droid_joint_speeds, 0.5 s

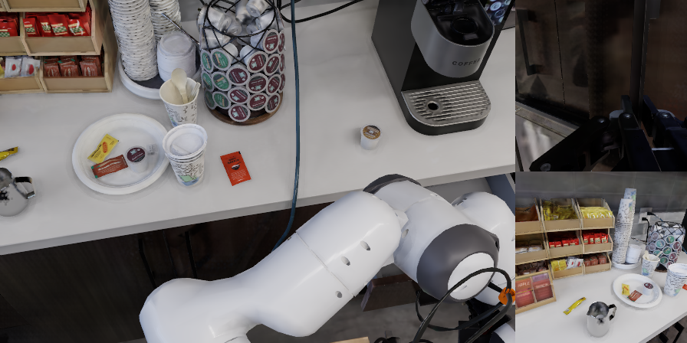R joints -61 67 -29 -98 100 101 -66, 203 -558 -121, 83 3 -56, 56 1 83, 14. Camera -212 -27 1107, 55 -8 -83, -14 -99 0

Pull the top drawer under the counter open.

[-0.02, 0.00, -0.01, 0.00, -0.02, -0.02, -0.01, 1.00]
